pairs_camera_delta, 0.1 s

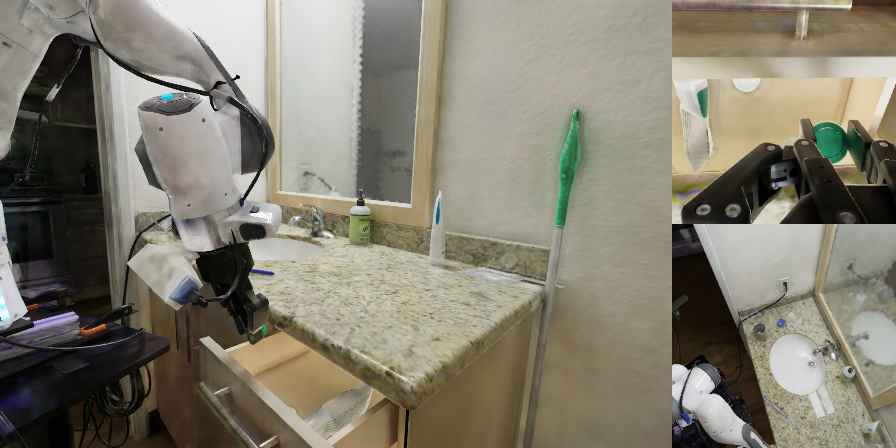R -136 167 522, 13 89 44, -70 -23 67, 31. Camera 240, 2 -99 -16

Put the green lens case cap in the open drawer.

position x=+11 y=+42 z=+18 rotation rx=+1.5 ry=+0.3 rz=-1.4 grip=-31
